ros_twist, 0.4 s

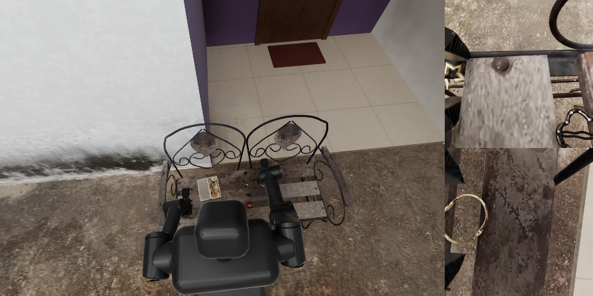R 421 -319 19, 12 2 -99, 12 -99 0, 80. L 278 278 -20, 6 34 -94, -4 -94 -34, 46. Camera -14 -9 1477, 45 -3 -89, -10 -100 -2

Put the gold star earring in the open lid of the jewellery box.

right_twist: {linear: {x: 0.000, y: 0.000, z: 0.000}, angular: {x: 0.00, y: 0.00, z: 0.00}}
right_gripper: {position: 0.081}
left_twist: {linear: {x: -0.008, y: 0.003, z: 0.008}, angular: {x: 0.07, y: 0.00, z: -0.02}}
left_gripper: {position: 0.000}
